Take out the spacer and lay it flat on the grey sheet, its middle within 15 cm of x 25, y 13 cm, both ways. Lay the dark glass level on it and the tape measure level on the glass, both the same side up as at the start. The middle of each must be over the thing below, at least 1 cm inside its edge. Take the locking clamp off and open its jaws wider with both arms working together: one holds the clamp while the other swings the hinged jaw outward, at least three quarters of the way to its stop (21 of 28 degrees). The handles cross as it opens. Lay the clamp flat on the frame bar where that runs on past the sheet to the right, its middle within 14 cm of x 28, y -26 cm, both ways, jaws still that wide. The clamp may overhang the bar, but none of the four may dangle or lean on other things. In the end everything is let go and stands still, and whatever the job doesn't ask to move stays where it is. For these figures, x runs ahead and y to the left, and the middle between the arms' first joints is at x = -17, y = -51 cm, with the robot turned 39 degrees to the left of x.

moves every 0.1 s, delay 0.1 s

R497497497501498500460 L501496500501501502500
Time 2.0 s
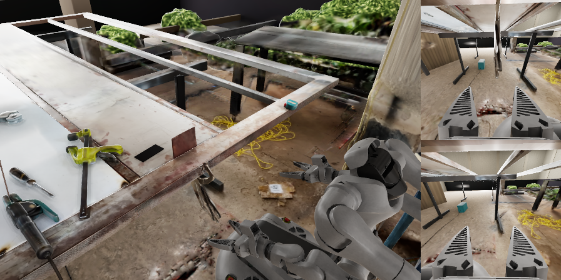C534 R598733531434536566571502570119e699691401 L507737435433539564569500572118e625688321

R494494495502496500460 L502492499501501503500
R487488489504491500460 L504486497502503507500
R481482485506487500464 L506479497504504510500
R472475478508482501472 L505471497505505513500
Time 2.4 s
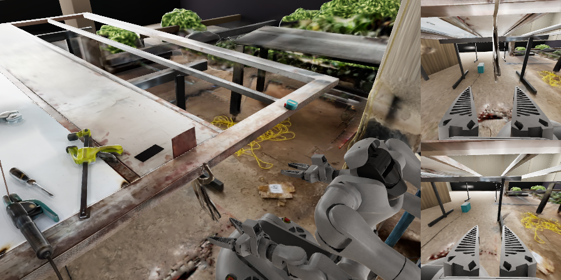C534 R595730528429534562565499576057e701692403 L508732435432531567571502571118e626684320

R466470472509478501493 L504464497505506514500e497481489
R459463468511474501500e525521541 L500457500506507516460e493490490
R455458465512471501500e522532555 L498454504506507516460
R453458462513470501500 L492452508506506515460
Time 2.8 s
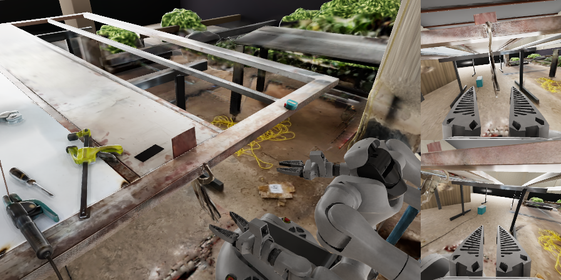C534 R582719517413527540539489592038e709697416 L508717434434512574575512565087e625679317

R454458463513471501500 L488450511506505514476
R454457464513471501500 L486453512505505512484
R455456464514470502500 L485456512505505511500
R459454467513472503500 L488463511504504509500
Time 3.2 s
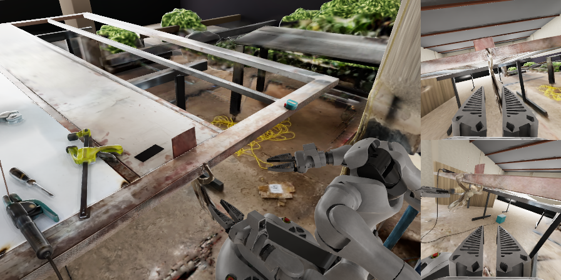C534 R564703501403522505499474597038e708713447 L504698438438495578576521561049e620685316

R462452470512474504500e462512611 L490471510503503507500
R466449471510475505500e457498603 L494481507502502505500
R470448471508476506500 L497486505502501503500
R474442473506478508500 L498493502
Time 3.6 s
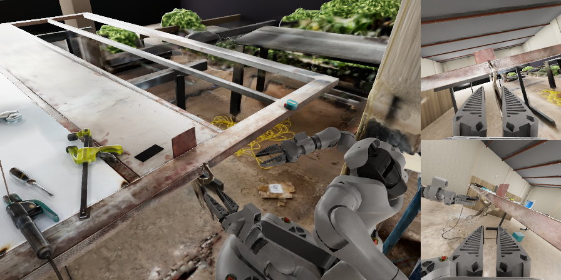C534 R550686487406518472467462586038e694719486 L500688441442487580576525560049e614691316

R477437474504479509500 L499497501
R478436477503481509500
R478436480502483509500 Le495497496
R474442488501486505500 Le495497496
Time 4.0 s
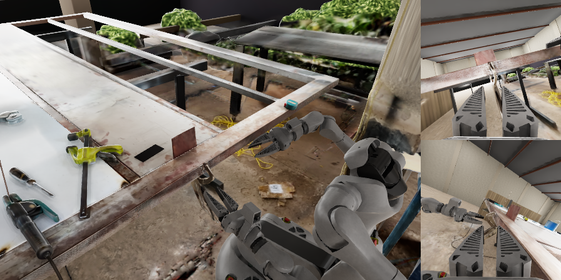C534 R541665475417510446447456573038e673712511 L500687441442486580576525560049e613692316

R469448494499488501500
R461456506498492495500
R456462512497495490500
R450470521496498485500
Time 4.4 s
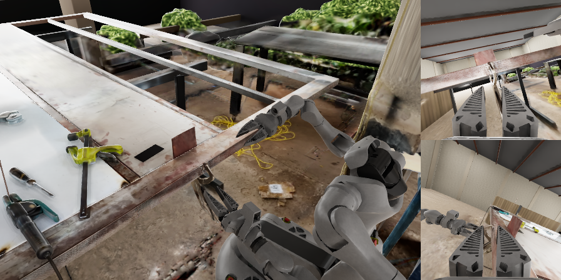C534 R527650474426512433435462565038e648699525 L500687441442486580576526560049e612691315

R446476526496500482500
R448480528496502481500
R452480526496503483500
R461483521497502486500
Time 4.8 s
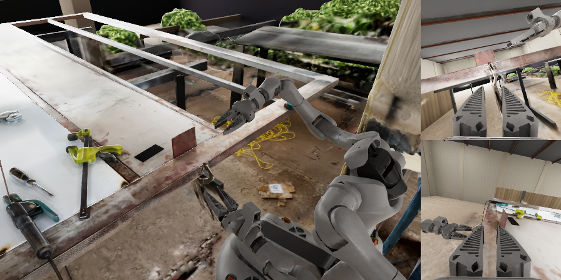C534 R506646484431526432428486567038e625678530 L500687441442486580576525560049e612691315

R468486516498501488500
R478489510499501492500
R485490506499501496500
R493495503e498485500 Le496497496
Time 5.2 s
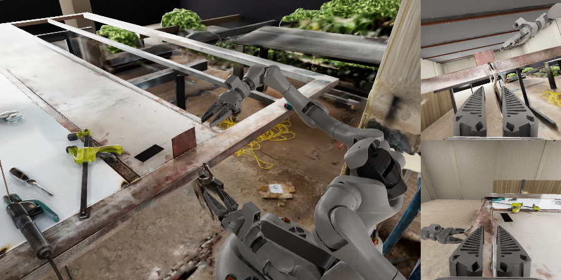C534 R495642490435534432428499569038e612662528 L500687441442486580576525560049e612691315

R498498501e502491502 Le496497496
R500495503
R500497502
R499497502
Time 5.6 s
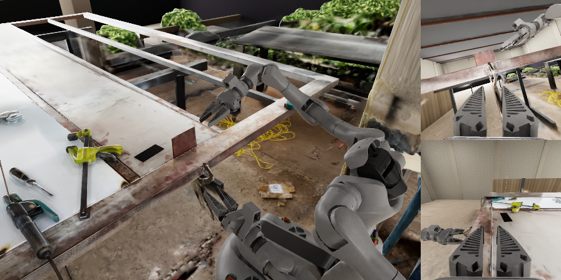C534 R494642490435535432428500569038e612659527 L500687441442486580576526560049e611690314

R499497502
R500498501
hold
hold
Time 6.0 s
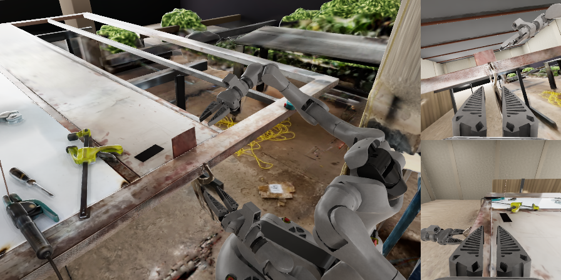C534 R494642491435534432428500569038e612659527 L500687441442486580576525560049e611691314

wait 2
R498503497 L499500502
R496505495 L498500505
R491510490 L495501512
R487514485 L494501518
R483517480 L491499522
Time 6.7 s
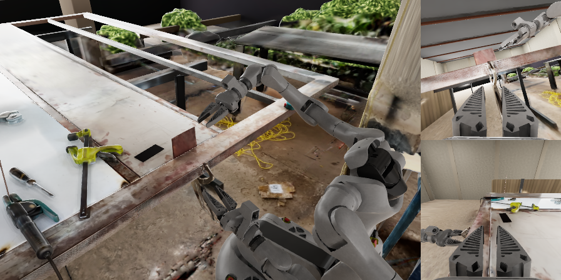C534 R491643489434534433428499570038e611660527 L498688444442486580576525560049e608694315

R480519477e491505493 L490497524
R481517479e492503493 L490496521
R484510484 L491495517
R489505487 L493496512
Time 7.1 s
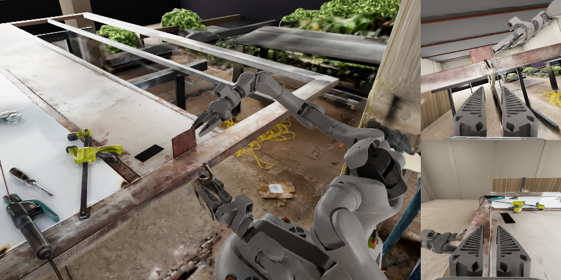C534 R484649482435534432428500569038e608662524 L494688452442486580576525560049e601702317

R493505490 L495498508e486507502
R496505496500500499462 L498499505499501501460e491502499
R498505498500500499462 L500500503500501500460
R499504499500500499480 L500501502500500500468
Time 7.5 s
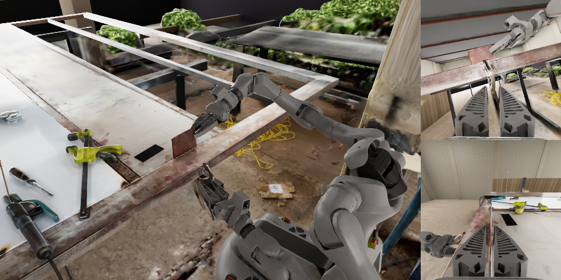C534 R482649479435534432428499569011e606663523 L493687454442486580576526559021e596704318

R500503499 L500501501500500500490
R500503499 L500501501500500500490
R500503499 L500501501500500500490
R500503499
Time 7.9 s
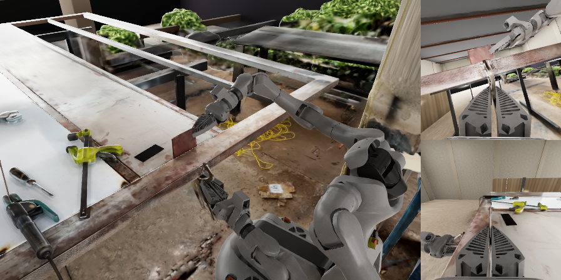C534 R482650479435534432428500569002e606662523 L493687454442486580576526559011e596704318

R500503499
R500503499
R500503499
R500503499
R500503499
R500503499
R500503499
R500503499
R500503499
R500503499
R500501499
R500500499
R500496499
R500492499
R500485499
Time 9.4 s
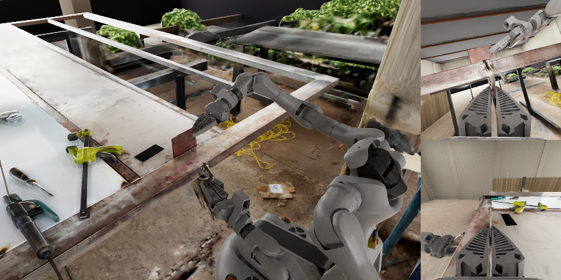C534 R482649479435535432428500569002e605661522 L493687454442486580576526559011e596704318

R501479499
R501474501
R501472500
R500473500
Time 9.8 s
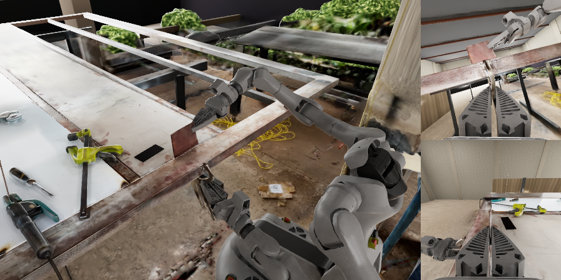C534 R482642479435535432428500569002e604656521 L493687454442486580576526559011e596704318

R500476499
R500483500
R501490500
R500496501
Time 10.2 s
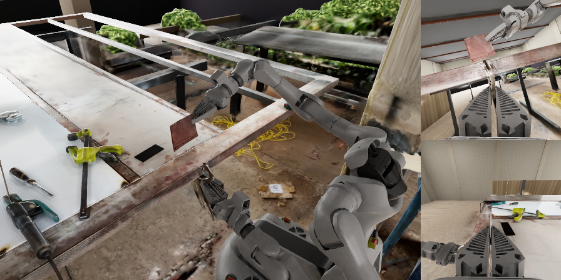C534 R482633478435534432428500569002e602650520 L493687454442486580576526559011e596704318

hold
hold
hold
hold
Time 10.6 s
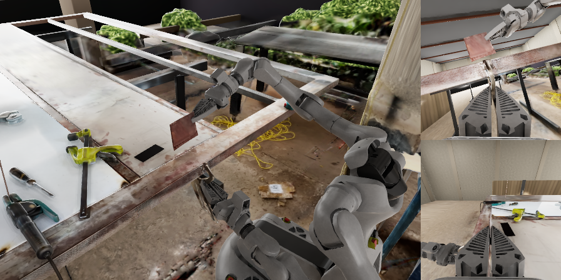C534 R482633478435534432428500569002e602649520 L493687454442486580576526559011e596704318

hold
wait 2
R500501502502500502498
R500502503504499504498
R499503506510498510498
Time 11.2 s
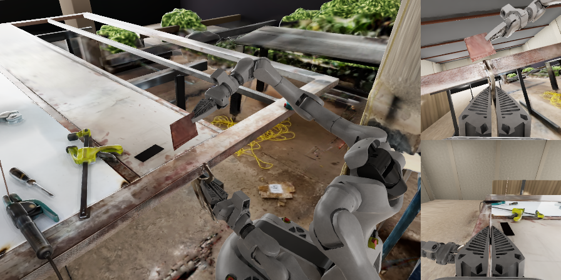C534 R482633479435535433428498569002e602649520 L493687454442486580576526559011e596704318

R499505509514497513498
R500507512518496518498
R500508515522495522498
R499511517525495523498
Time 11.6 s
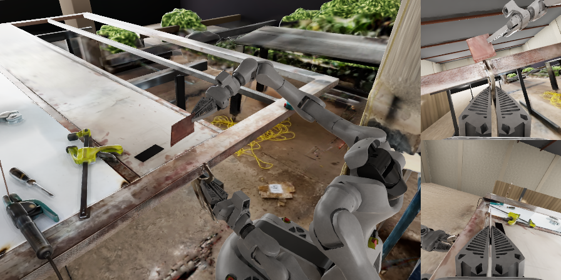C534 R481634482430536438428468562002e606654524 L493687454442486580576526559011e596704318

R499511517526496523498
R499513517527497522498
R500516518528497520498
R500520519530499518498
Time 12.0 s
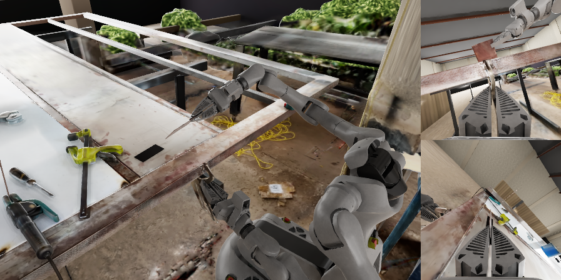C534 R480639490422535448442428538002e614661529 L493687454442486580576526559011e596704318

R500521520531501517498
R501522518530502514498
R501522517529502513498
R501520513524501511498
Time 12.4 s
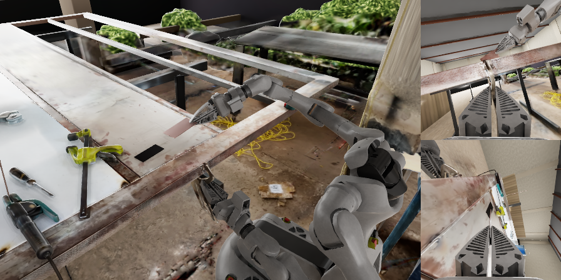C534 R479648498413537466460408502002e623665533 L493687454442486580576526559011e596704318

R502519510518501508498
R501514506511501505498
R501511502507500503498
R501507500503499502498
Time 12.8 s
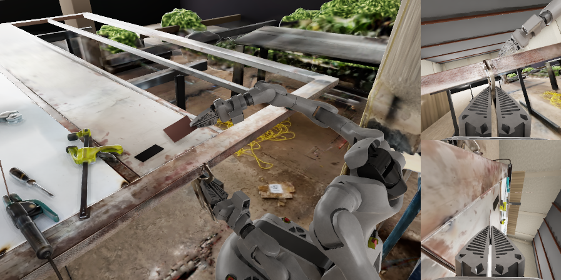C534 R479654503409535477469407481002e629668535 L493687454442486580576526559011e596704318

R502505498
R501503497
R501501497
R501501497
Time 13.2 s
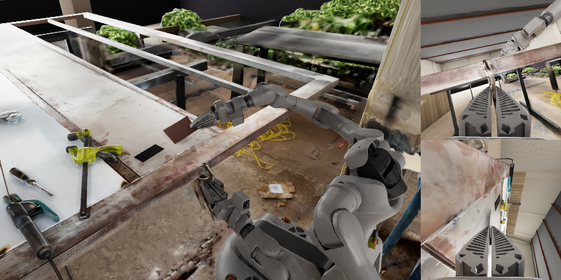C534 R479655503409534477470407479002e630669535 L493687454442486580576526559011e596704318

R501501497
R501501498
hold
hold
hold
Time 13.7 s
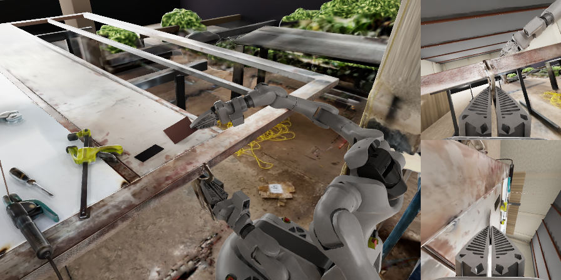C534 R479655503409534476471407479002e630669535 L493687454442486580576526559011e596704318

hold
R500501500501500499534
R500501500501500498534 L500502501
R500500500502500497524 L500504501
R501500501503500496505 L500506501
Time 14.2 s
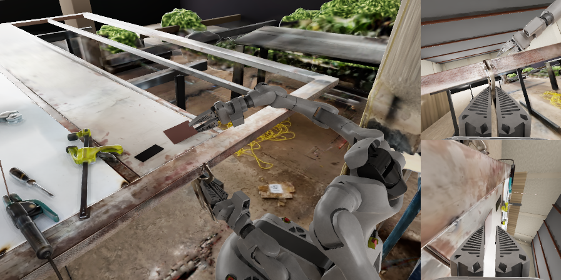C534 R480656503410536477469407478032e630668535 L493687454442485580576526559011e596705318

R506501504504500495500 L500510501
R510501507504500495500 L500515501
R517499512501501496500 L500521501
R522497515498502498500 L500527501
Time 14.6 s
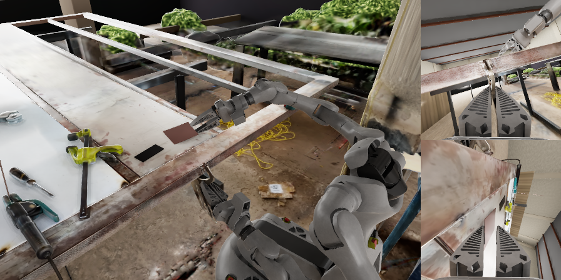C534 R482657505412542479464411474035e631666535 L493688454442484580576526560011e596705319

R528492515492504501520 L504530502497502498490
R531493515485506503520 L508516501499504500490
R531490514477509505511 L518509504499508500490
R532490511472511506500 L523508505498510499490
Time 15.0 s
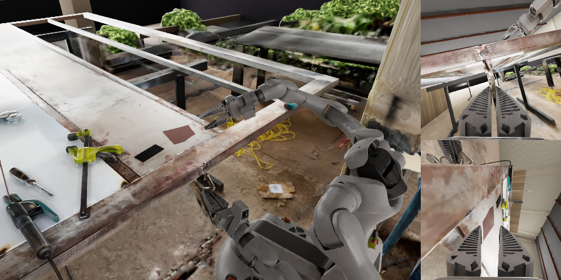C534 R493652509409535477466406489053e642668537 L495700455445489583579526556011e596704318

R532490509467513506500e548528495 L533503507496513499490
R531491508465514506500e546527491 L540501507495516499490
R533499505464513505500 L550495510494520498490
R536501505464511505500 L555493511493522497490
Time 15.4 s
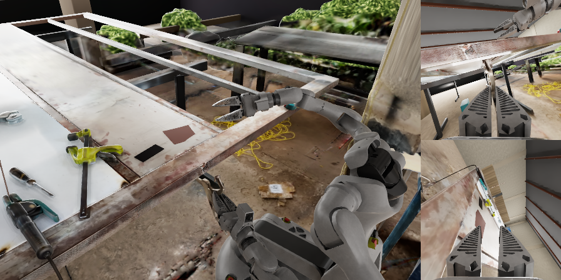C534 R506641510403513481481409537053e661676535 L507703457461496592588527538011e594696312

R541505505464509504500 L557491511493524497490
R545510504464506502500e558515473 L556491511493524497490
R551517500464502501500e548544461 L552484510495523498490
R559522499459499502500e539572447 L549478510498522498490
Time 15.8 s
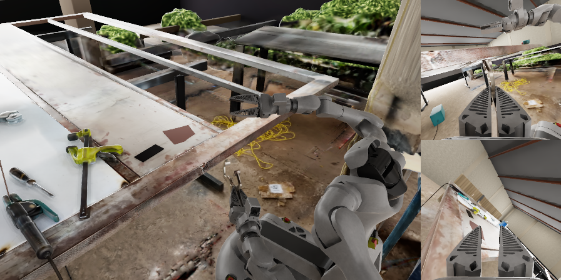C534 R522633510401495489495433574053e681681527 L528701460492507599597524506011e586687307

R570525501453498503500e537587430 L541470509502521498490
R579525504449498503500e536589415 L536464509504520498490
R580525506450498503500e535578407 L527457507507519498490
R570524504455497503500e530556409 L524452506509518498490
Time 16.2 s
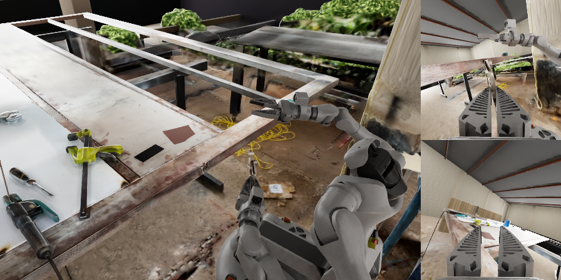C534 R547634509402483491495477597053e691704508 L543689463521504598596520479011e573685307

R552516501466498503500 L517448507510514501490
R541510500474498503500 L514446507510511503490
R528508500482499502500 L510445507508506505490
R518506500488499501500 L506445508507502506490
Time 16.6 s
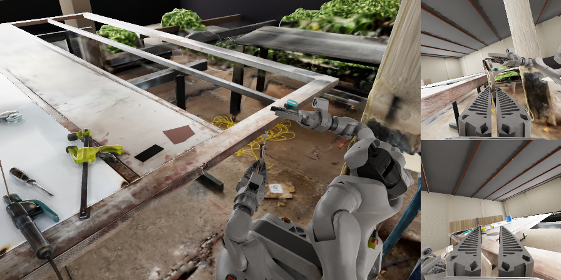C534 R567638509403475497492520598053e699718482 L549670465537493592591523465011e559686311

R508504498494499500500 L503446510506497509490
R503503498 L501447510505493511490
R500501498 L499453509504490511490
R500501498 L498459509503489511490
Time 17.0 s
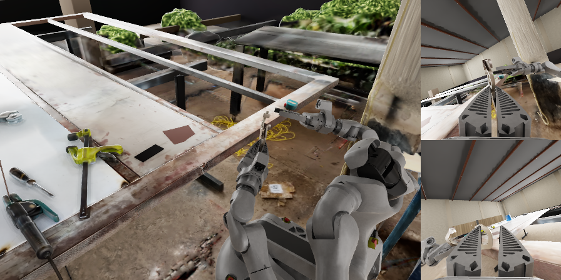C534 R570639509403474499492527596053e701719476 L548649469532490594589537474011e553684313

R500501498 L498468508502491510490
R500501498 L500474506501493508490
L500481504501495505490
L500487503501496504490
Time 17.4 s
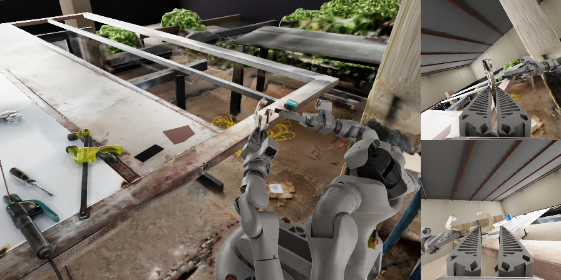C534 R570639509403474499491527596053e701719476 L547637471521491597587547485011e551680313

L501493501
L501496500
L501498500
L501498500
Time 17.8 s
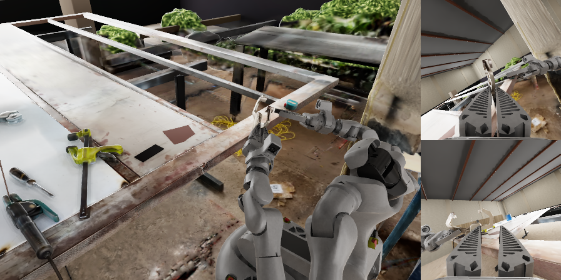C534 R570639509403474498491527596053e701719476 L547635472519492598586549488011e550679313

L500498500
L500497500
L500498500
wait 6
R496499500
R492498500
R483494501
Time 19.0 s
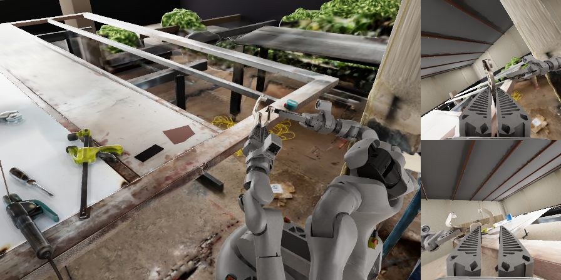C534 R569639509403474498491527596053e701719478 L547634472519491598586550488011e550679313

R476491502
R469488501
R466487501
R466486501
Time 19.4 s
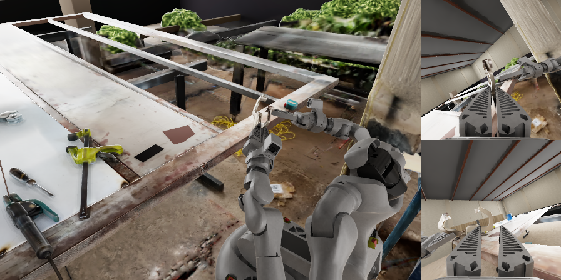C534 R559637509403475498491529595053e697717487 L547634472519491598586550488011e550679313

R468486501
R474487502
R479488502
R486491503
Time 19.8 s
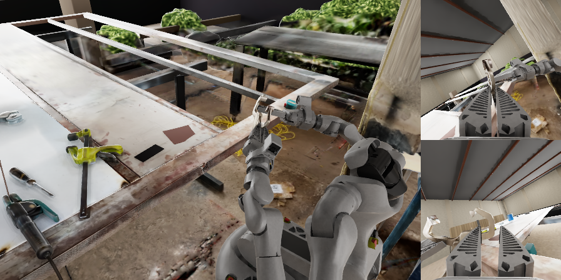C534 R547634508403475498490529595053e691713500 L547634472519491598586550488011e550679313

R491493503
R496496504501501501460
R499498504501501501460
R500499503501501500464
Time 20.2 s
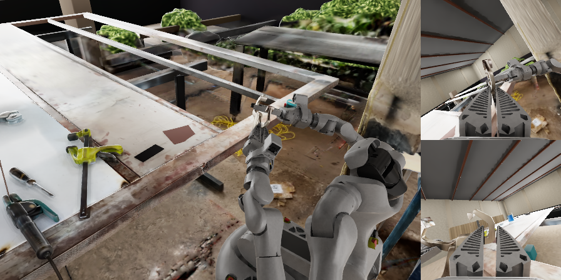C534 R544632509403474498490527596029e689711504 L547634472519491598586550488011e550679313

R499499501500500500479
R499499501500500500479
R500500501500500500479
hold
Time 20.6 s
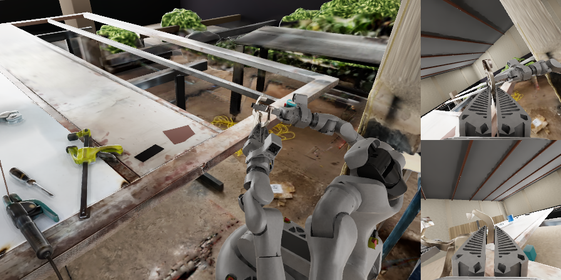C534 R544632509403474498491527596022e689711505 L547634472519491598586550488011e550680313

hold
L500501500502501500490
L499503500504502500490
L499504499507502500490
L498506499510503500490
L498508500513503500490
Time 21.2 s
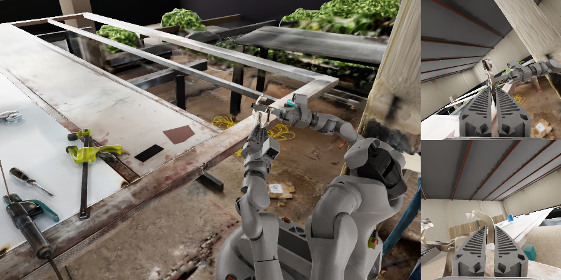C534 R544632509403474498491527596022e689711505 L547636472521484596585551490011e551684314

L497509500514504500490
L497509500515504500490
L496509501515504500490
L497508501513503500490
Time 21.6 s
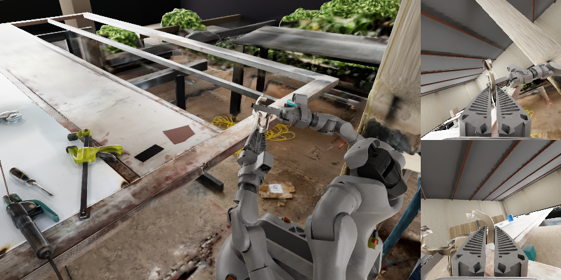C534 R544632509403474498491527596022e689711505 L546639473526465590585552496011e551694319

L497507501512503501490
L497505502509502501490
L498503502506501501490
L499502501
